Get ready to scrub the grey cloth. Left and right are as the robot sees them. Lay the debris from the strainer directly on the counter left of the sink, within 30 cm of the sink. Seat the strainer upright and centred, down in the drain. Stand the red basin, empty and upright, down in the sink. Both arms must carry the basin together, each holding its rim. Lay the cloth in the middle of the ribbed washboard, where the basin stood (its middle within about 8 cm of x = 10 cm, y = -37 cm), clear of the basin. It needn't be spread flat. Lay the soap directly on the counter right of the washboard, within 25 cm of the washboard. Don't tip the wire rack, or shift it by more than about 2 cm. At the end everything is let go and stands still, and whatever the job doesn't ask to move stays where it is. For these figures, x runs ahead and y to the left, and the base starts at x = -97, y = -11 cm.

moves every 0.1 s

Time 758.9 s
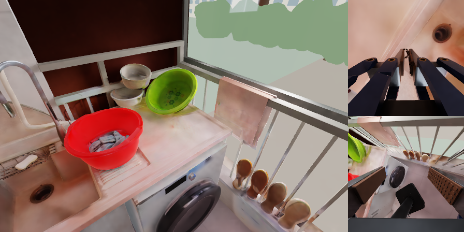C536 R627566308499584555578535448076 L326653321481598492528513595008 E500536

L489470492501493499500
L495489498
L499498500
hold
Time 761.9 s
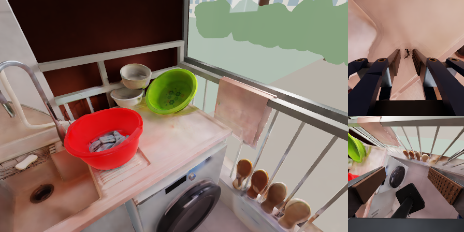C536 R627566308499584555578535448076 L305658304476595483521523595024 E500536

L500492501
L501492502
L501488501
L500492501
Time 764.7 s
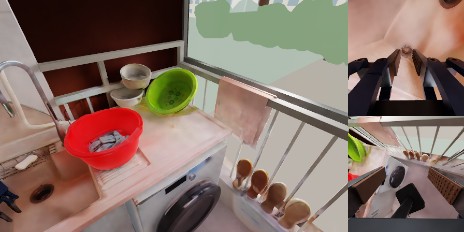C536 R627566308499584555578535448076 L353668322517598494520502598024 E500536

L539542498501489486500
L531542497501487489500
L521541493500486492500
L513539491499486495500
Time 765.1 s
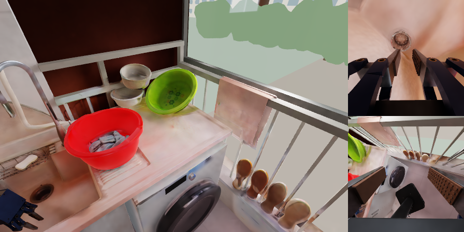C536 R627566308499584555578535448076 L365685321532595502500498600024 E500536

L505537488498487497500
L501531488499489498500
L499524488499491499500
L498514492499495500500
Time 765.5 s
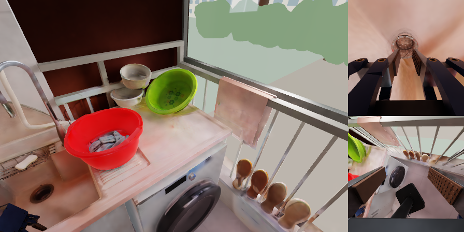C536 R627566308499584555578535448076 L365697317534594505485500599024 E500536

L499505496
hold
hold
hold
hold
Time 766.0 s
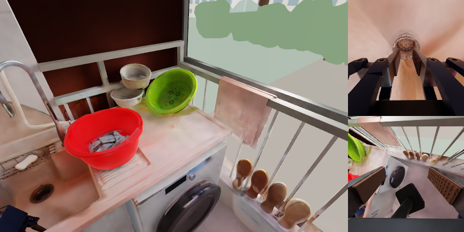C536 R627566308499584555578535448076 L365698317534594505484500599024 E500536

L502506500499500500489
L505511501499500500489
L506512501500500500493
L506512500
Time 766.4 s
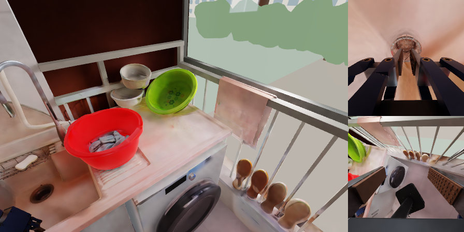C536 R627566308499584555578535448076 L367702317534594505484500599014 E500536

L506513500
L505513500
L505513500
L505513500
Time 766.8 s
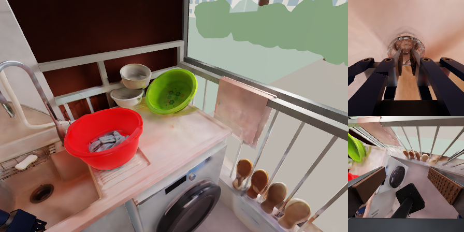C536 R627566308499584555578535448076 L368707318534594505484500599014 E500536

L506513500
L505512500
L504508500
L502505500
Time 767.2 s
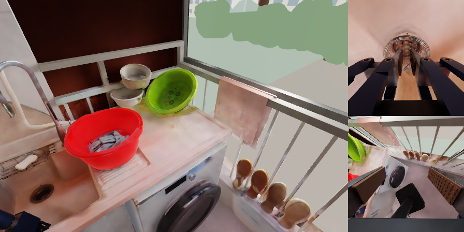C536 R627566308499584555578535448076 L370712318534594505484500599014 E500536

L501503500500500500532
L500501500500500500532
L500500500500500500521
L500500500500500500510
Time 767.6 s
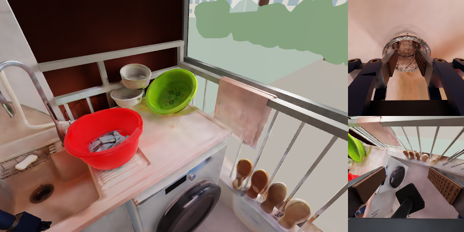C536 R627566308499584555578535448076 L370712318534594505484500599035 E500536

L500500500500500500510
L500500500500500500510
L500494500500500500510
L500488500500500500510
L499492499500500500510
L499492500500500500510
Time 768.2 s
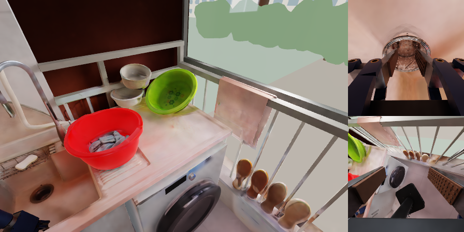C536 R627566308499584555578535448076 L370710318533594505484500599035 E500536

L499488500500500500510
L499492500500500501510
L499492500500500501510
L499488500500501500510
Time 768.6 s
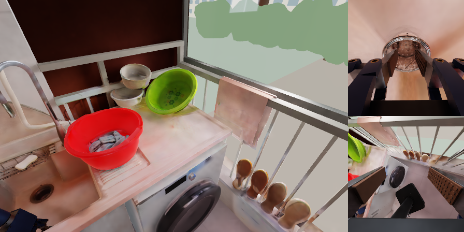C536 R627566308499584555578535448076 L369705317532594505484500599035 E500536

L499492501500500500510
L499492501500500500510
L499488499500500500510
L499492500500500500510
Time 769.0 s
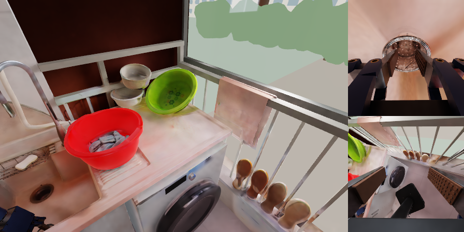C536 R627566308499584555578535448076 L369701317533594505484500599035 E500536

L499498500500500500510
L500500500500500500510
L500500500500500500510
L500500500500500500510
L496500505499496500510
L492500510499492501510
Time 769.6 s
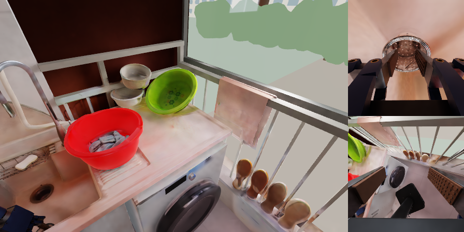C536 R627566308499584555578535448076 L368701319532594505480501598035 E500536

L494500506500495501510
L495500505500495500510
L492500509499491500510
L495500506499494500510
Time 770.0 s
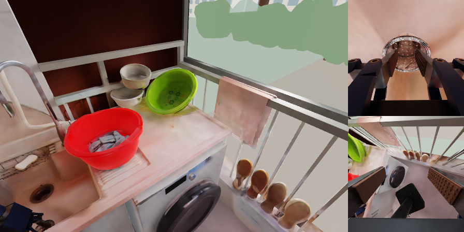C536 R627566308499584555578535448076 L366701321531595508471502596035 E500536

L494501507500495501510
L492501510499491501510
L495500506499494500510
L495500506500495501510
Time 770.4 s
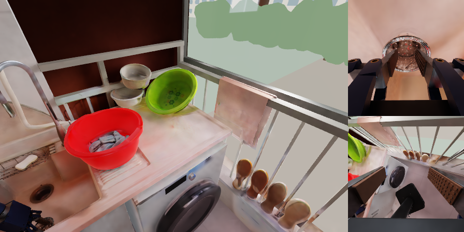C536 R627566308499584555578535448076 L363701325530595510461503592035 E500536

L492500509499492501510
L495500506499495500510
L494500507500494501510
L492500510500491501510
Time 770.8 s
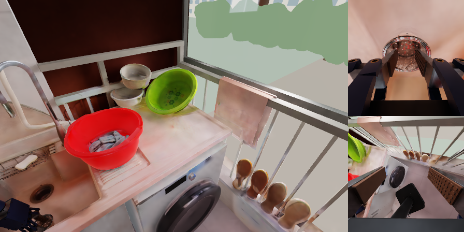C536 R627566308499584555578535448076 L360701328527595512451503587035 E500536

L495500506500495500510
L494501506500494500510
L492501509499491501510
L495500506499495501510
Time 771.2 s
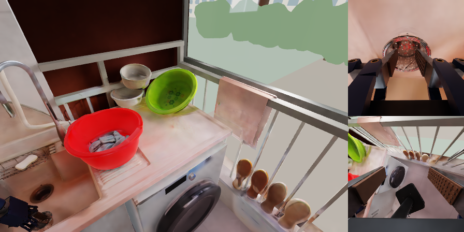C536 R627566308499584555578535448076 L357701331525596514442503581035 E500536

L495500507500495500510
L492501509500491500510
L494500506500494501510
L494500506500494501510
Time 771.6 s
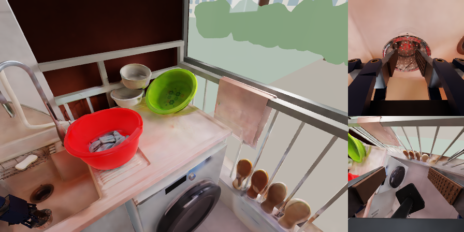C536 R627566308499584555578535448076 L355701334523596516435503576035 E500536

L492500510500491501510
L495500506499494500510
L495501506500494500510
L492501510500491501510
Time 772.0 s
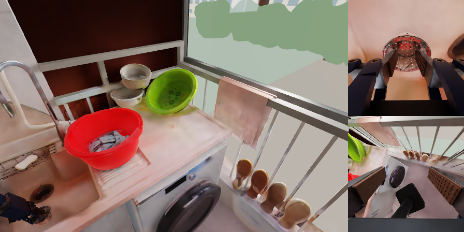C536 R627566308499584555578535448076 L352701338520596519425503567035 E500536

L495500506500494501510
L495500507500494500510
L492501509499491500510
L495501506500494501510
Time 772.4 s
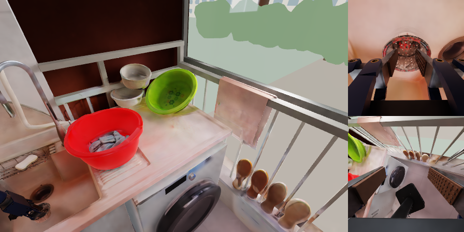C536 R627566308499584555578535448076 L348701341517596521418502557035 E500536

L495500506501494501511
L492501509500491500511
L495501506500494500510
L495500507500494501510
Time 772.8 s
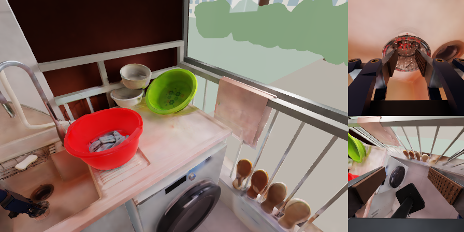C536 R627566308499584555578535448076 L346702344514596522412501548035 E500536

L491501509500491501511
L495500507500495500511
L495501506500494500511
L492501510500490501511
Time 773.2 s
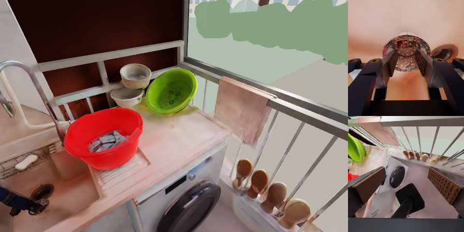C536 R627566308499584555578535448076 L344702346511597523408501539035 E500536

L495501506500494501511
L495500507501495500511
L492501509500491500511
L494501506500494501511
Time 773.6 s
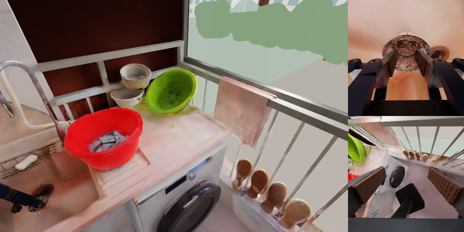C536 R627566308499584555578535448076 L340702350507597525404500526035 E500536

L495500508501494501511
L492501509501490500511
L495501506500494500511
L495501506500494500511
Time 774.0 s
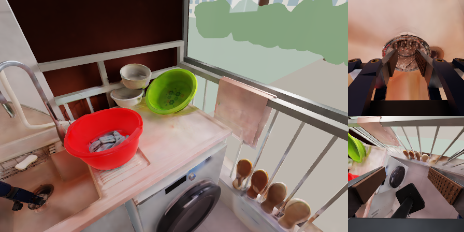C536 R627566308499584555578535448076 L338703353504596526401499517035 E500536

L492501510501491501511
L495501507500494501511
L495500507500494500511
L492501510501490500511
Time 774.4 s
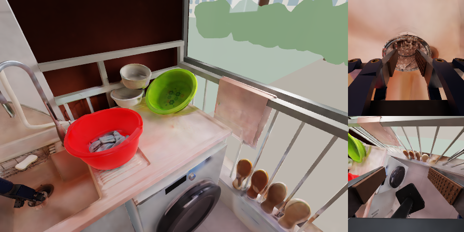C536 R627566308499584555578535448076 L334703357500596527400499502034 E500536

L495501507501494501511
L495501506501494500511
L492501509501491500511
L495501506500494501511
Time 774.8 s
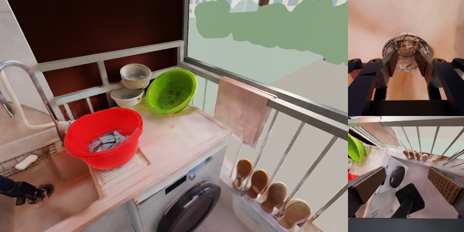C536 R627566308499584555578535448076 L332703360496596528400498491034 E500536

L496501507500494501511
L492501510499490500511
L495500507499494500511
L496500507500494500511
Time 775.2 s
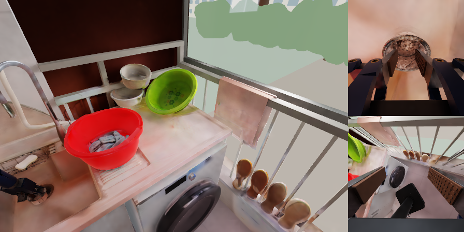C536 R627566308499584555578535448076 L329704363492596527402498480034 E500536

L492502509500491500511
L495501507500494501511
L496501506501494501511
L495501508501493500511
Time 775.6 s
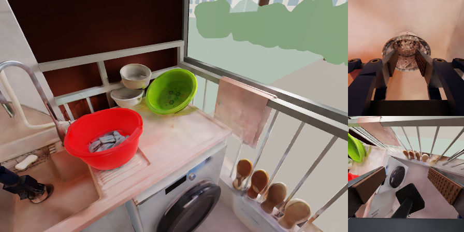C536 R627566308499584555578535448076 L326704366489596526405497469034 E500536

L495501507500494500511
L495501507500494500511
L495501506501494500511
L496501506501494500511
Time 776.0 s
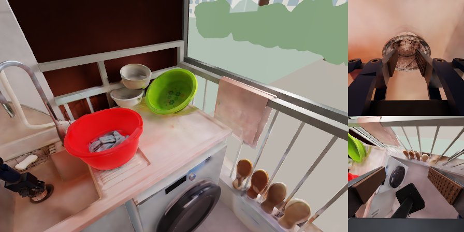C536 R627566308499584555578535448076 L324705369486596526409498460034 E500536

L496501505501495500511
L497500505501496500511
L496500504500496501511
L497501504501496501511
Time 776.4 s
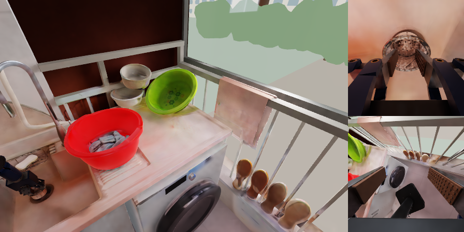C536 R627566308499584555578535448076 L322705370484595525411498454034 E500536

L498501504501496500511
L497500503501497500511
L498500503501498500511
L498501502500498500511
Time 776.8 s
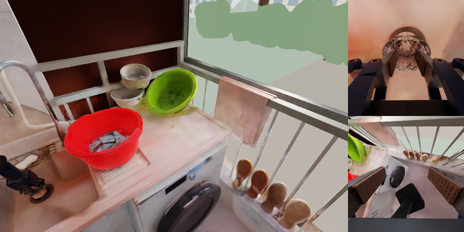C536 R627566308499584555578535448076 L321705372483595526414498450035 E500536

L498501502500498500511
L499500502501498500511
L499500502501498500511
L498500502500498500511
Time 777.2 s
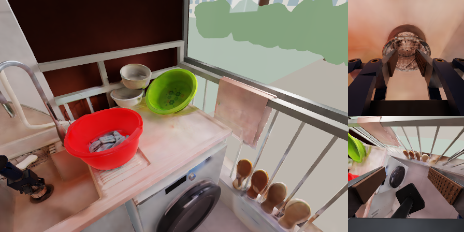C536 R627566308499584555578535448076 L320705372482595526415498447035 E500536

L499500502500498500511
L499500502501498500511
L499501502501498500511
L499501502501498500511
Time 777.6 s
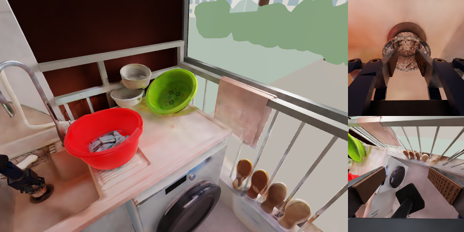C536 R627566308499584555578535448076 L320705373481595526417499444035 E500536

L499500502501498500511
L498500502500499500511
L498500502500499500511
L499500502501498500511
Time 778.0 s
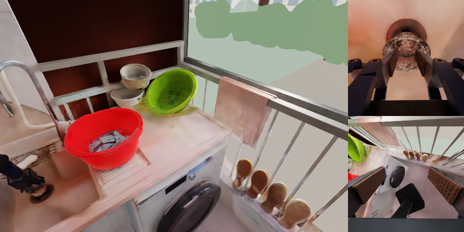C536 R627566308499584555578535448076 L319706374480594527418499442035 E500536

L500500501501498500511
L500500500500500500511
L500500500500500500511
L500500500500500500511
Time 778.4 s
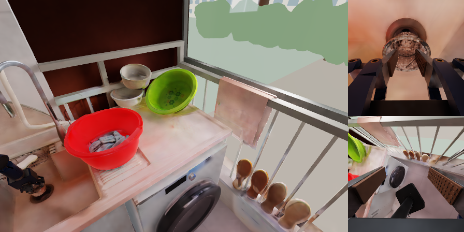C536 R627566308499584555578535448076 L319705374480594527419499441035 E500536

L500500500500500500511
L499505502500500500511
L497510504500500500511
L498512504500500500511
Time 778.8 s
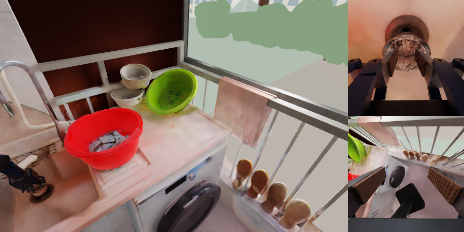C536 R627566308499584555578535448076 L318708376480594527419499441035 E500536

L499513503500500500510
L500513501500500500510
L501512499499500500510
L501507499499500500510
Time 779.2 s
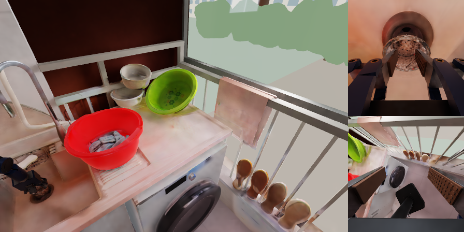C535 R627566308499584555578535448076 L318712376480594527419499442035 E500535

L500507500500500500510
L500509500500500500510
L501509499500500499510
L500508500500500499510
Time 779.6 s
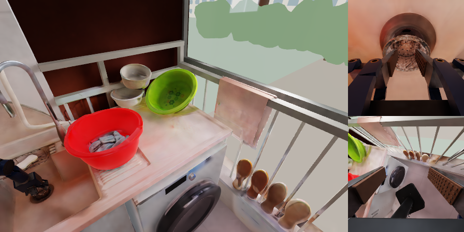C535 R627566308499584555578535448076 L318716376480594526419500442035 E500535

L500507500500499500510
L501506500500499500510
L500506500500500500510
L500504500500500500510
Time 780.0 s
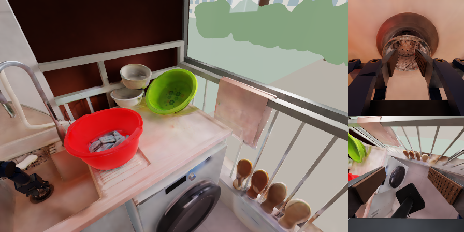C535 R627566308499584555578535448076 L318718376480594526419499441035 E500535

L500503499500500500510
L500504500500500500510
L500504500500500500510
L501504500500500500510
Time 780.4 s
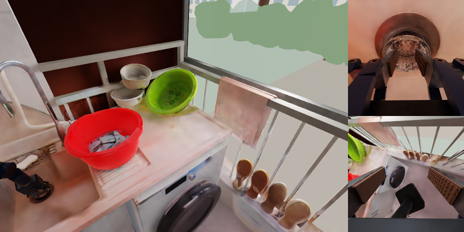C535 R627566308499584555578535448076 L318720376480594526419499441035 E500535

L501503500500500500510
L500503500500500500510
L500502500500500500510
L500502500500500500510
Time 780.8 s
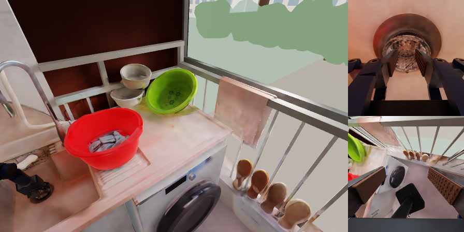C535 R627566308499584555578535448076 L318721376480594526419499441035 E500535

L500502500500500500510
L500502500500500500510
L500502500500500500510
L500503500500500500510
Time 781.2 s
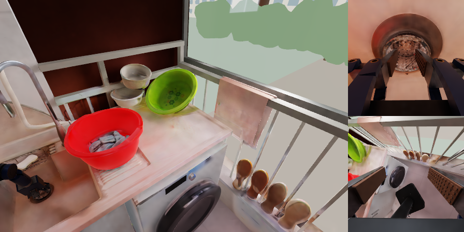C535 R627566308499584555578535448076 L318722376480594526419499441035 E500535

L500502500500500500510
L500502499500500500510
L500502500500500500510
L501502500500500500510
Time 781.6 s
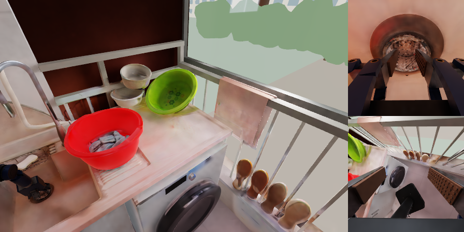C535 R627566308499584555578535448076 L318723376480594526419499441035 E500535

L500502500500500500510
L500502500500500500510
L500502500500500500510
L500501500500500500484
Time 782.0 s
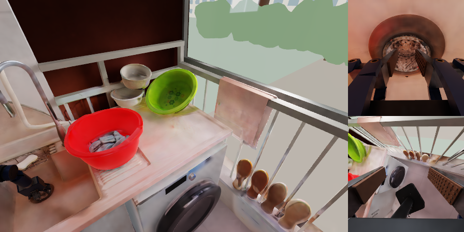C535 R627566308499584555578535448076 L318724376480594526419499441034 E500535

L500500500500500500484
L500500500500500500488
hold
hold
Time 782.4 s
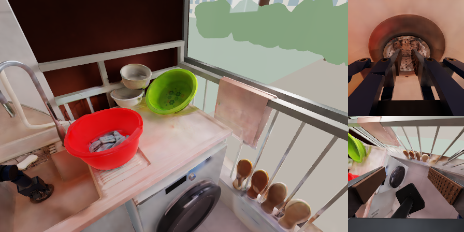C535 R627566308499584555578535448076 L318724376480594526419499441019 E500536

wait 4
L502495499
L502489497
L501487497
L501487498
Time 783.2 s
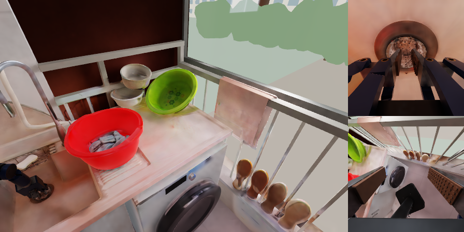C536 R627566308499584555578535448076 L319720374480594526419499441019 E500536

L501487499
L500487499
L500487499
L500486499
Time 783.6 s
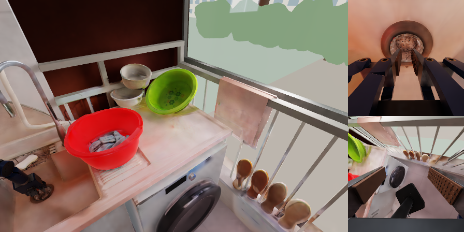C536 R627566308499584555578535448076 L319715374480594527419500441019 E500536

L500486500500500500538
L500486500500500500538
L500492500500500500526
L499498500500500500508
